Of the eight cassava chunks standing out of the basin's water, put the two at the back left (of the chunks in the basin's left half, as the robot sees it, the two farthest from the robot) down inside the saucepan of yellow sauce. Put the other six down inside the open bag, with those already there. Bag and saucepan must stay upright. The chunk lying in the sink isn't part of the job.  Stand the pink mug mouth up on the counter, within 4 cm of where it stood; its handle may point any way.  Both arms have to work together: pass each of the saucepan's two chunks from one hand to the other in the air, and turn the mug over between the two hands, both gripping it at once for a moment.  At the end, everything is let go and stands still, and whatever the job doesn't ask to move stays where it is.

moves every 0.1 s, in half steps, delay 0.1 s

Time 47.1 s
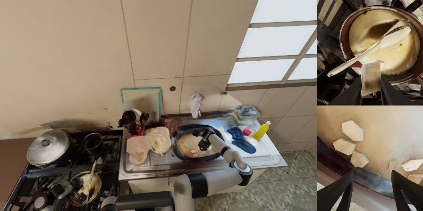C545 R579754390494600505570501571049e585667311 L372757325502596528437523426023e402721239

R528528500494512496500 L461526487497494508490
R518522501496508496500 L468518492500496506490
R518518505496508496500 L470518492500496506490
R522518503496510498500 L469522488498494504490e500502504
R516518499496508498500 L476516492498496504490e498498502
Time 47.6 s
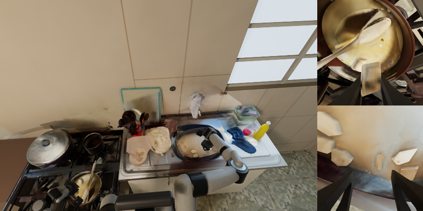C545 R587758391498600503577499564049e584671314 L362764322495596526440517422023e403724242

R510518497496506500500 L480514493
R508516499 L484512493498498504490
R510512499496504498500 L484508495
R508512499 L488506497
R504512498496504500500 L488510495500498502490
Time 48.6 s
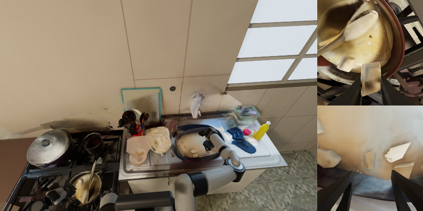C545 R591761392501600502581498559049e582674317 L356768320490597524441514421023e404726244

R498506496
R498506496
R498504498
hold
hold
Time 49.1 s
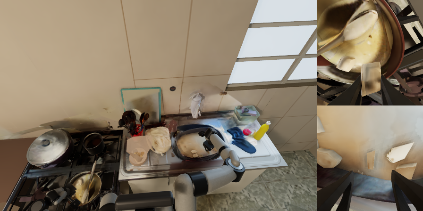C545 R591762391500600501581499559049e582674317 L356769319490597524441514421023e404726244

hold
R498522500500498500479 L497526508498500502490
R496540500500494500479 L495548514
R496538498500494500489 L497536512
R498526500 L495524514
R504516504 L495528514e498502504
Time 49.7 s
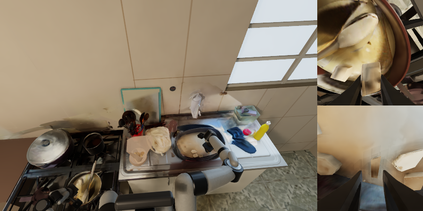C545 R590768390499600499580502561027e582677317 L355776321490597523441512420023e406730248

R505514508 L497530516e494496498
R504514506 L496526504
R503512508 L497518508
R505508508504498496500 L495512508
R505506508504498496500 L495512508e491490491
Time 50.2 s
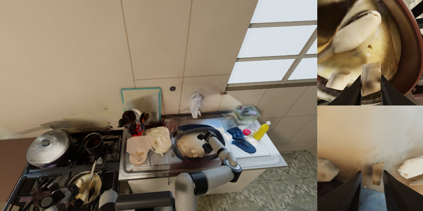C545 R590771390498600498580503561028e581679318 L355782323490597523440512421023e405730249

R505506508504500496500 L498514506e489486487
R505506508504500496500 L498514500
R505506508504498496500 L496512504
R507504509504498496500 L496506504
R507502509504498496500 L496502500
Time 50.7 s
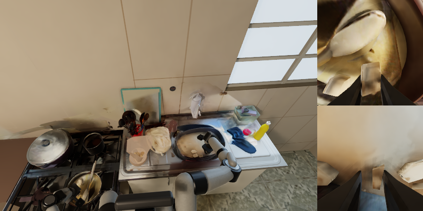C545 R590773390498600498580503561028e581680318 L355786324490597524441513421023e404730249

R505500508504500496500 L498500502
R503498508504500496500
R505498508504498496500
R506498506504498496500
R504500504
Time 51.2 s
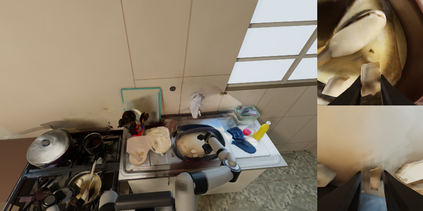C545 R590773391499600499579501561028e581680319 L355786324490597524441514421023e404730249

hold
hold
hold
R500500500500500500472 L500500500500500502525
R498500500500500500472 L500500500500500502525
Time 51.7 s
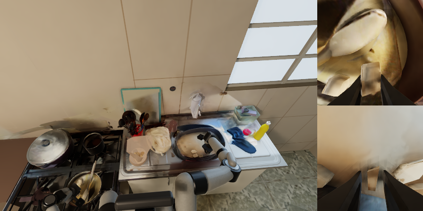C545 R590773391500600500579500561015e581680319 L354786325490597524441513420024e404730249

R500500500500500500485 L498500498500498500523
R500500500500500500491 L500500500500500498505
R498500500500500500491
R500500500500500500491
hold
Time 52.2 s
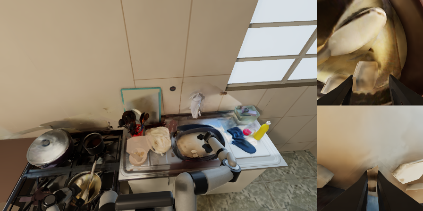C545 R590773391500600500579500561011e581680318 L354786325490597524441513420046e404729249

R498472500 L502486496
R498444500 L505472492
R484424497500486500491 L503452488
R470416494502472502491 L507446484
R455438491502464504491 L511442489500502502500
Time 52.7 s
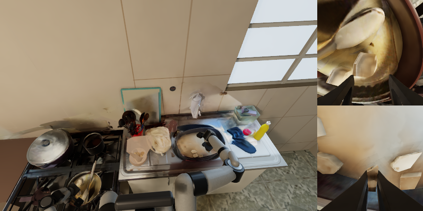C545 R588764392501600502574498567011e583675316 L355780323491597524442515420046e404728247

R457456491502462502491 L515446489
R457466489500462500491 L522448494502502502500
R453466489500462502491 L526448498504504502500
R453462491500462502491 L534454504506506502500e515504487
R457462489500460502491 L536456508508504503500e517508491
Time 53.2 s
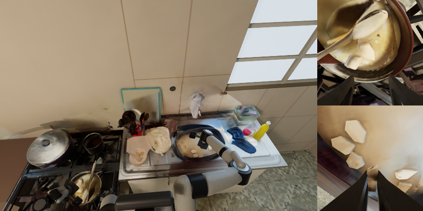C545 R575754391499600505548496588010e585666311 L360765322490596527440515421046e403724241

R457464489500460500491 L539456515510504503500
R457466489500462500491 L537454515510504503500
R455466489500462500491 L539460513508504501500
R457466487498462500491 L537460511508504503500
R459466487498462500491 L539460511508504503500
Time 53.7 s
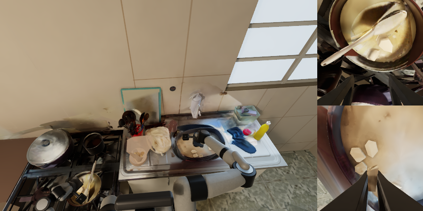C545 R563746390496600507515493599010e585661307 L369754326489593535436521426046e406724238

R457466487500460500491 L541458511510504503500
R457468487500460498491 L539458513510504503500e512508497
R459468485498462498491 L539458513508504503500
R459468487498462498491 L537456515510504501500
R459468487500460498491 L537454515510504503500
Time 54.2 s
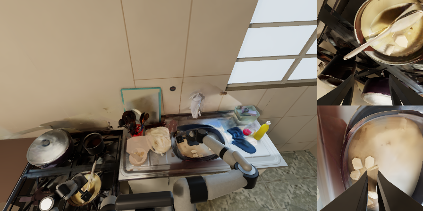C545 R549738388492599508477491597010e585657305 L380742330490589543432526431046e409725236

R459466489500460498491 L537456515510504503500
R461466489500462496491 L539456515510506503500
R460464493502462496491 L539456515510504503500
R457464491502460498491 L539456515510504503500
R455466491500460498491 L539456515510504503500
